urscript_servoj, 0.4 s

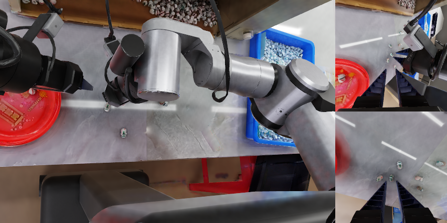R joints -68 -16 69 -91 -61 93 -31, 264 28 41, -1 0 -100, 46 -89 0, 29. L joints -12 62 -19 -115 96 65 75, 270 133 113, 3 -71 -71, -17 -70 69, 28. Camera 155 200 715, 10 -40 -91, -1 -92 40
servoj([-1.1930, -0.2808, 1.2000, -1.5911, -1.0591, 1.6199, -0.5466]) # right
rq_move(184) # right
servoj([-0.2073, 1.0783, -0.3371, -2.0024, 1.6812, 1.1300, 1.3041]) # left
rq_move(185) # left

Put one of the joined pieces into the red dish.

servoj([-1.1646, -0.2715, 1.2350, -1.5463, -1.0271, 1.5688, -0.5694]) # right
rq_move(185) # right
